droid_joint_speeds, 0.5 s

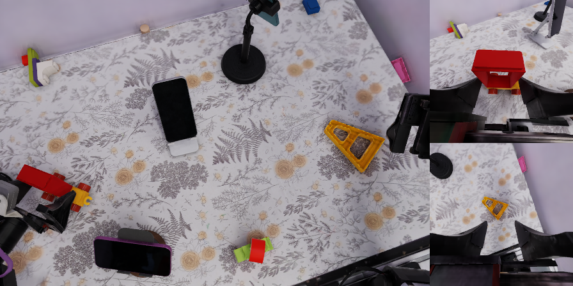R joints -23 61 56 -42 -2 -1, 262 -413 191, 65 -25 -72, -36 -93 0, 71. L joints 13 105 33 51 51 14, 404 272 63, 75 -62 -22, -63 -78 4, 87. Camera 150 -6 772, 32 -10 -94, -31 -95 0

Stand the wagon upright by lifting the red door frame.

[0.00, 0.00, 0.00, 0.00, 0.00, 0.00, 0.20, 0.30, -0.44, -0.13, -0.46, 0.28, 0.18, 0.01]
